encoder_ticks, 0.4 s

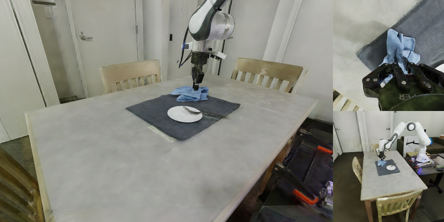R joints -9 37 0 -103 2 141 -66, 645 -101 60, 0 0 -100, -81 58 1, 22. Camera 160 525 314, 66 -59 -45, -65 -76 3
1945,2471,2048,875,2071,3654,1295,22

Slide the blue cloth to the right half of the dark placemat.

1949,2473,2046,880,2071,3653,1297,6
